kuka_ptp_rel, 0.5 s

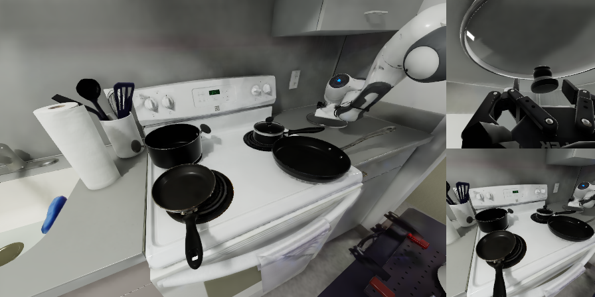R joints 0 43 -38 -96 -45 170 85, 686 -443 55, 33 -69 -65, 90 43 0, 72. Camera 185 567 407, 75 -38 -55, -48 -88 -4

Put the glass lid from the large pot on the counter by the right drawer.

PTP_REL {A1 2.15, A2 -9.26, A3 0.49, A4 -3.67, A5 -0.01, A6 -5.24, A7 -4.27}
GRIP(70.9)
